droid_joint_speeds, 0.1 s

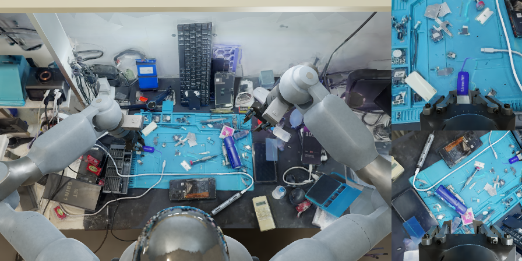R joints 12 33 -37 97 2 17 -86, 467 -205 198, 2 28 -96, 58 78 24, 38. L joints -5 -41 55 -89 -10 29 64, 461 166 12, -3 -26 -97, -99 11 0, 22. Camera 14 -15 1269, 38 -1 -93, -1 -100 1

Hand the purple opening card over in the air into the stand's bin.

[0.00, 0.00, 0.00, 0.00, 0.00, 0.00, 0.00, 0.65, -0.12, 0.05, -0.03, -0.13, -0.03, 0.11, 0.10, 0.89]
